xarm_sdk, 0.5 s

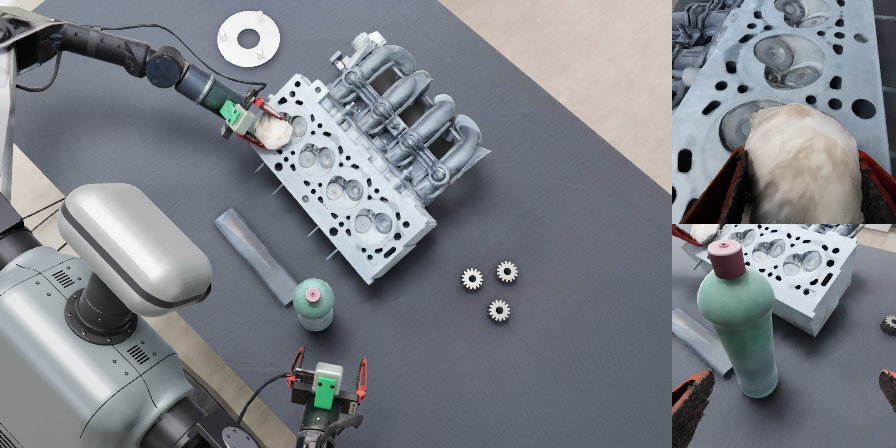R 222 -245 200, 77 47 -44, 53 -85 0, 94. L 466 143 137, 28 -84 -46, -90 -7 -43, 55. Camera 153 -307 1424, 20 18 -96, 69 -73 1
right.set_servo_cartesian([222.1, -244.7, 200.4, 179.7, -64.1, 31.9])
right.set_gripper_position(842)
left.set_servo_cartesian([465.9, 142.8, 137.2, -136.7, -50.8, -121.9])
left.set_gripper_position(488)

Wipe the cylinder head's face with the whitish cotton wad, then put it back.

right.set_servo_cartesian([222.1, -244.7, 200.4, 179.7, -64.0, 32.0])
right.set_gripper_position(850)
left.set_servo_cartesian([447.4, 133.0, 126.5, -139.0, -50.7, -120.5])
left.set_gripper_position(127)
